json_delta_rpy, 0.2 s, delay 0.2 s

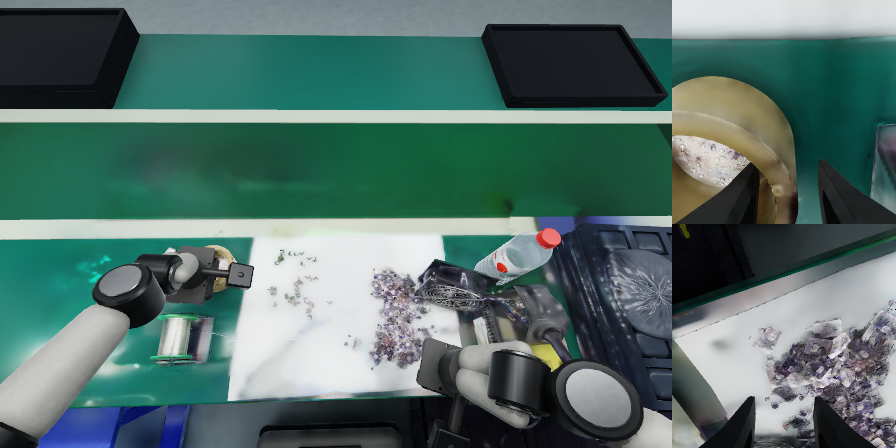R 371 -177 104, 1 0 -100, 33 95 0, 30. L 536 247 38, 0 0 -100, -100 7 0, 30. Camera 377 3 666, 43 -3 -90, -2 -100 2

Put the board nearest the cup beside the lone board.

{"right": {"position": {"x": 3.0, "y": -2.1, "z": -8.8}, "rotation": {"roll": 0.3, "pitch": -0.2, "yaw": -7.7}}, "left": {"position": {"x": -0.1, "y": 0.3, "z": 1.0}, "grip": 0.36}}
